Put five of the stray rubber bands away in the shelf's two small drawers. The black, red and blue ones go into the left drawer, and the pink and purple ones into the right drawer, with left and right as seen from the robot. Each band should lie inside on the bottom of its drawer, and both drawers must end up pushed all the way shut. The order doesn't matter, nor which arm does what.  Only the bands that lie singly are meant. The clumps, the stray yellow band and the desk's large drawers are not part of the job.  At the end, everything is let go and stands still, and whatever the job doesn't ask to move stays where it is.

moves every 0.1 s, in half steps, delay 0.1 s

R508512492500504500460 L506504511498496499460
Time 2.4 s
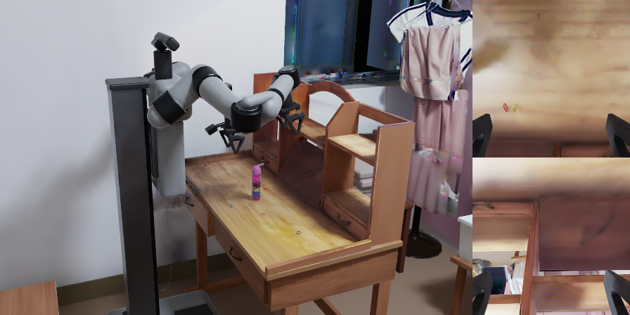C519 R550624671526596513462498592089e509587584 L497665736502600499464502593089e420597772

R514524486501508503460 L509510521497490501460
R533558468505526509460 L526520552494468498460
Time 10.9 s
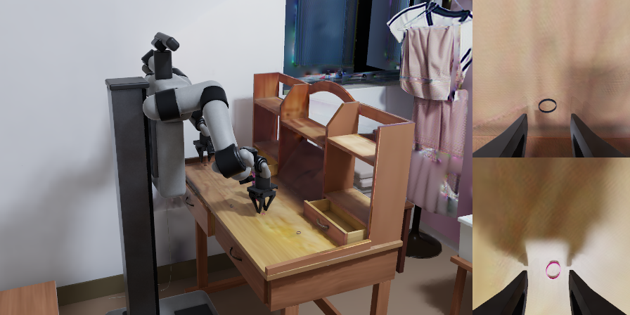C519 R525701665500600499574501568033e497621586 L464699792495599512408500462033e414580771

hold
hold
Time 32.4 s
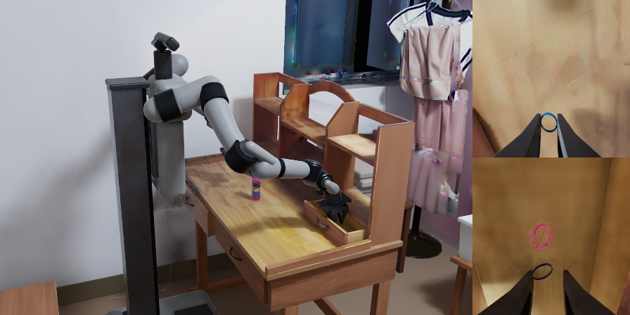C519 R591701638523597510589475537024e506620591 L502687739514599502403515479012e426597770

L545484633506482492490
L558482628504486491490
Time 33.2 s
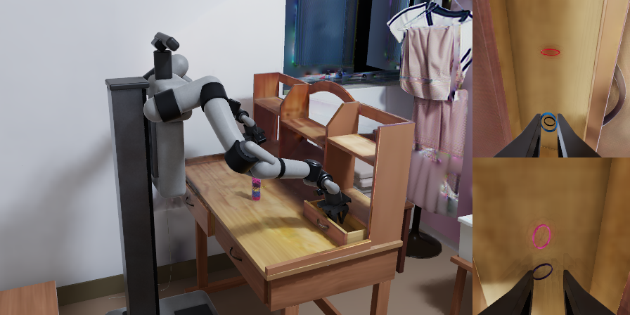C519 R591701638523597510589475537024e506620591 L526687787525596511411527463012e432602770

L522566500
L518540499
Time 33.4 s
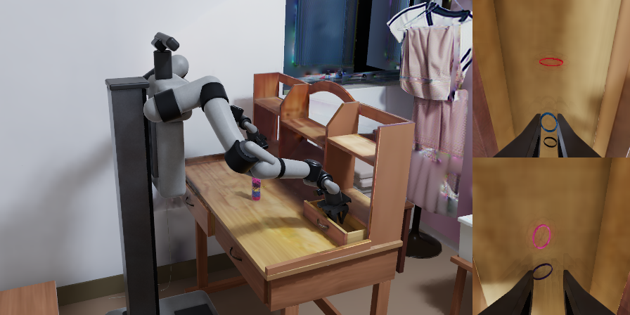C519 R591701638523597510589475537024e506620591 L527695788523597510411525463012e436607768

L514524502
L510508502501500498514
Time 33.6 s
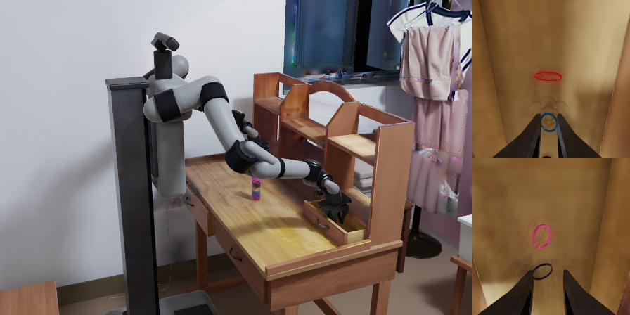C519 R591701638523597510589475537024e506620591 L528700788523597509410524463012e438611767

L507500503501500498508
L506496502501500498506
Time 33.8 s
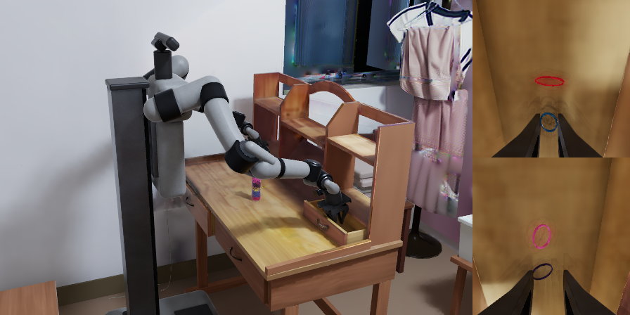C519 R591701638523597510589475537024e506620591 L529701788523597509410525463017e439612767

L506496502
L503496503
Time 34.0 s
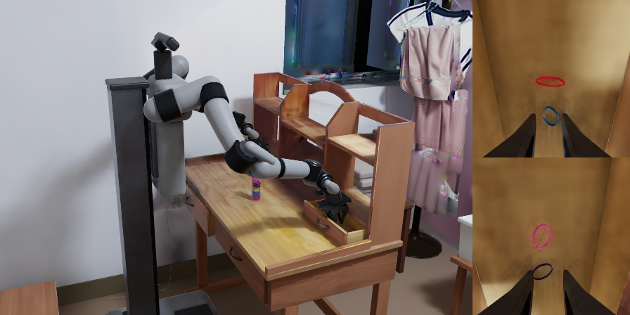C519 R591701638523597510589475537024e506620591 L529701788523597509410525463020e439612767

L503496503
L503496503
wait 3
R496484498 L498484499
R493470497 L493470497
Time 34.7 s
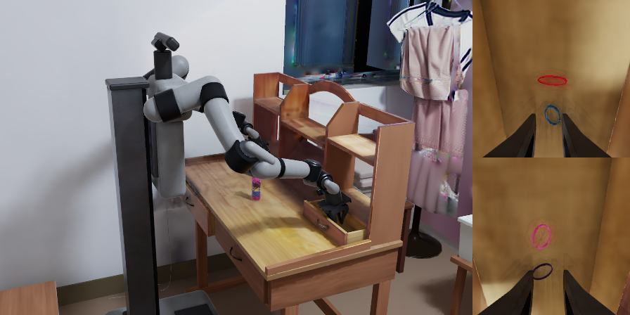C519 R591700638523597510589475537024e506619591 L529700788524597509411525463020e439611767

R486444492501502498476 L486440492501500498480
R481424483500502496476 L478420495502498496480
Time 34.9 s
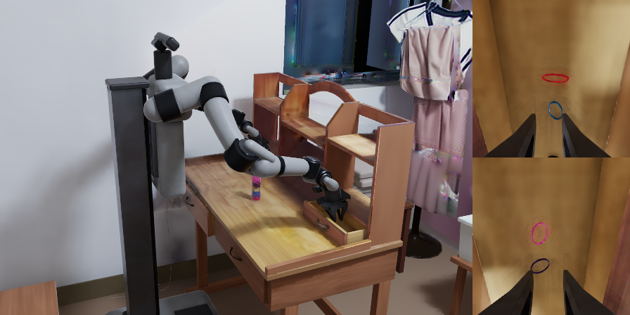C519 R590696639524596511589473537017e505617589 L529696787525596509411527464013e437609768

R463434474502500490490 L461430490506500490494
R450454464504502484500 L444448488509498484500
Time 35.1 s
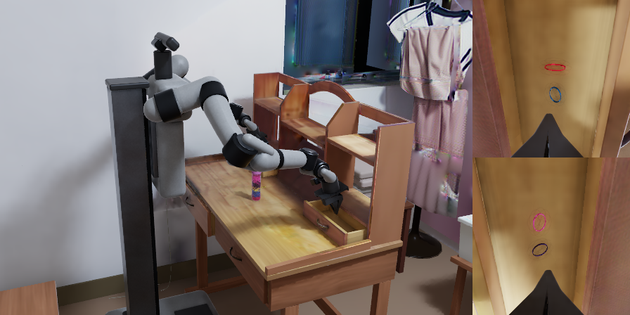C519 R588688639527595513588470537000e504611584 L528688786528595510411530464000e433603770

R428490453504502484500 L419486475506498485500
R418508453503502486500 L407508475507498488500
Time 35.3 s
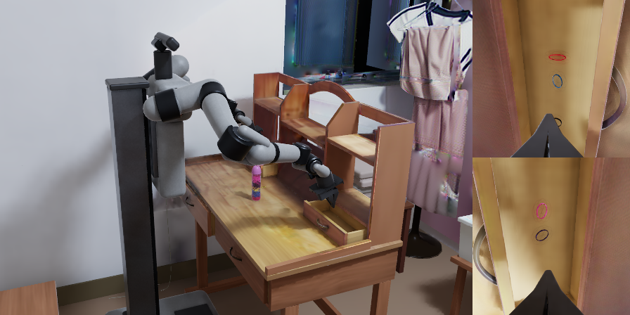C519 R583682636534593516586462536000e500604578 L523682784536592513414538466000e427596771

R436534461499502491500 L424536480504498495500
R460554471 L453552489
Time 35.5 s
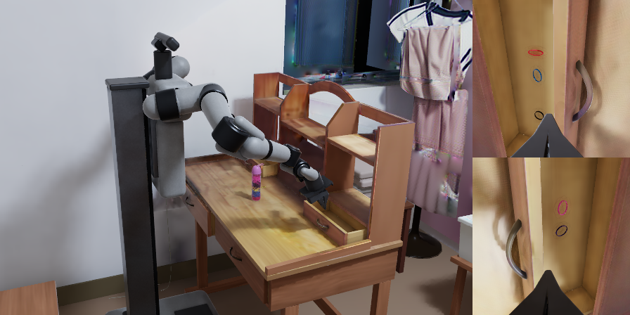C519 R576684633539591517584458535000e497598574 L515684781540590515416543467000e421593771

R495550491 L494546500
R517538505 L517536507
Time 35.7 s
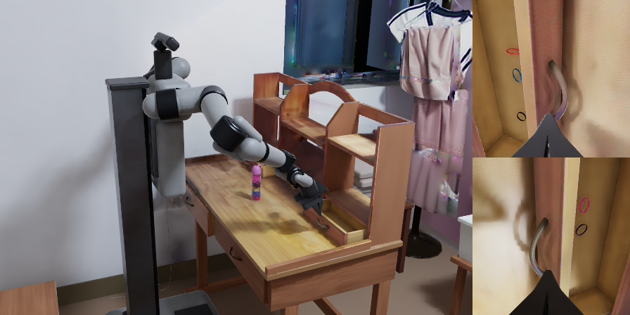C519 R573689630540590516583457535000e496598574 L512688781540590516416543466000e420594771

R529518518 L529520508
R532506522 L534506507
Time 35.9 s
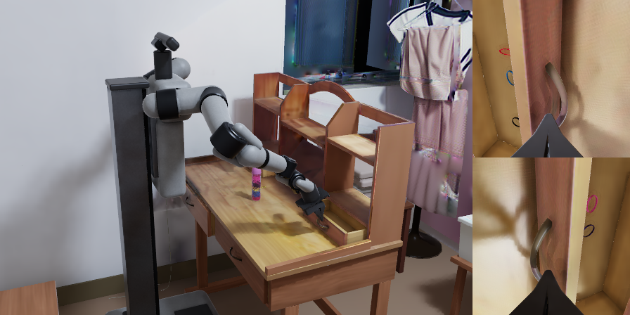C519 R575692630540590515584457535000e497603575 L514692782539590517416543466000e422597771

R544500525 L542502513
R556496527 L555500518
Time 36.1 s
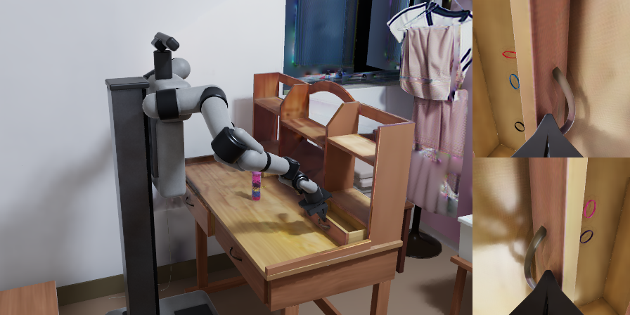C519 R578693632539591515584458535000e497607576 L517693783539591516416542465000e424600771

R561494531 L563496521e531542493
R561494531 L563496521e534542492
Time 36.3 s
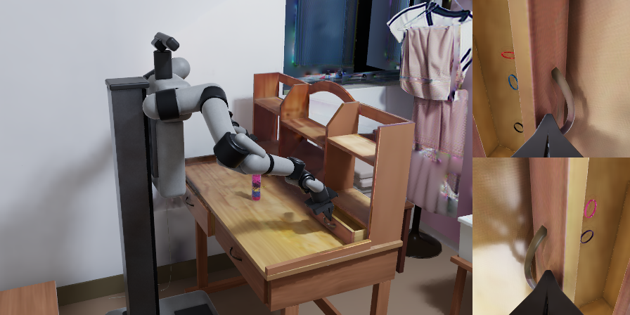C519 R584694634539591515584458535000e499611579 L522693786539591516416542466000e427603770

R551494528 L552500515
R542494524 L542502509
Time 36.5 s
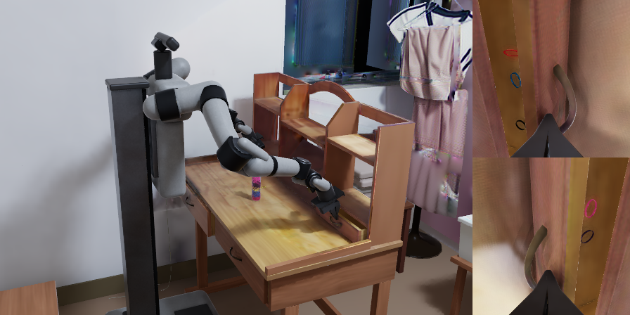C519 R591694637539591515584458534000e501616583 L529692789539591517416542466000e431608769

R531494519 L530500506
R524494516 L524498504
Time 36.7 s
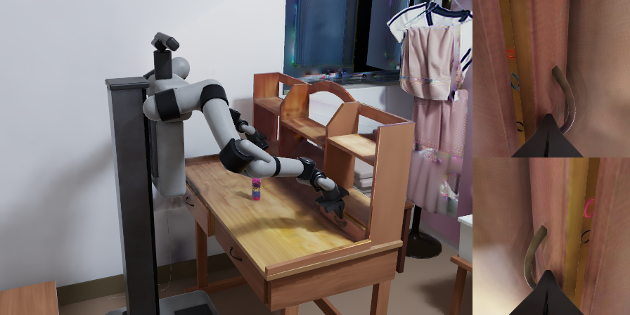C519 R593694638539591515584458534000e502617585 L532693790539591516416542465000e433609769

R518492514 L519498501
R514494512 L515498500
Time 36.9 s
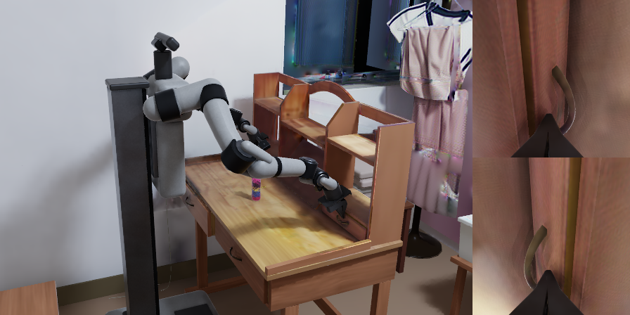C519 R595694639539591515584458534000e503618587 L534693791539591516416542465000e434610768

R509494510 L510498497
R505494509 L506498496
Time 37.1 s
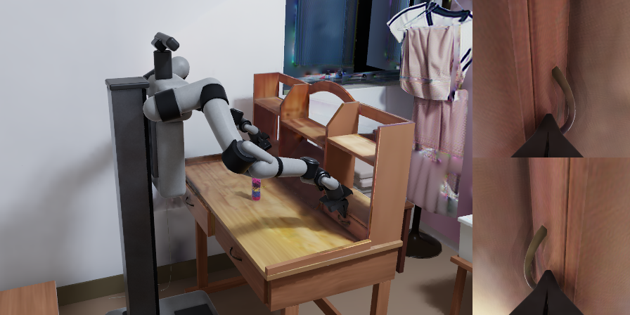C519 R596694639539591515584458534000e504619588 L535693791539591516416542465000e435611768

R490484503 L490488492
R476476496 L477480486
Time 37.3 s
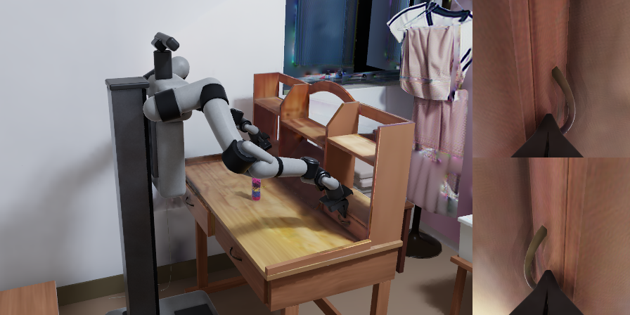C519 R596693640539591515584458535000e504618588 L535693791539591516416542466000e435610768

R457452483502500501540 L459452479500500500540
R447438465499502502540 L439436481500498500540
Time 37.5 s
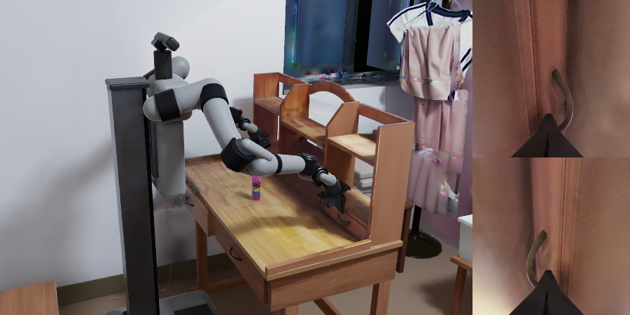C519 R593689641539591517584458535005e503615585 L533689788540590515416543466005e432607769

R454430466496500500540 L445426486502498501540
R463430470496500498540 L451426497504498502540
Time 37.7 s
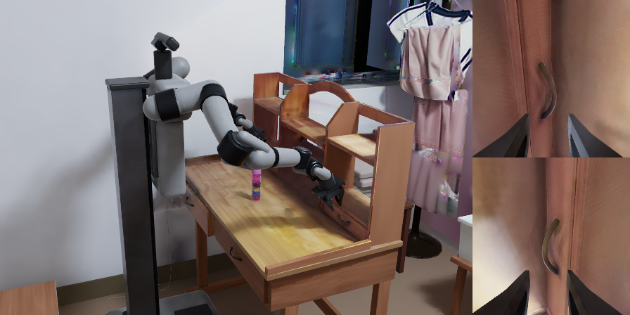C519 R587682638538591517584458535036e501607579 L527683786540590515416543466036e427600771

R475452477498502499540 L467448495501498503540
R484470481498502499532 L476468496499498502533
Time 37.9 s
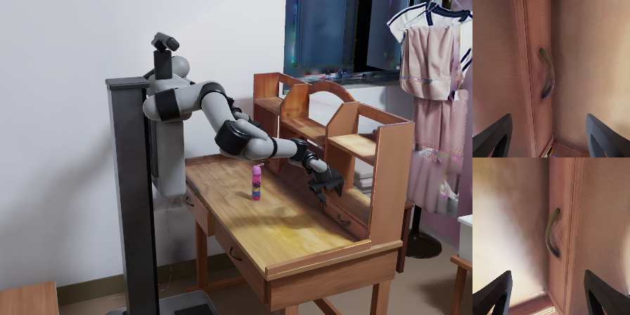C519 R584676636539591517583458535066e499600576 L524675785540590516416543467065e424594772

R494488489498502499516 L486490497499498502517
R497496497498500499505 L492500492499500502506
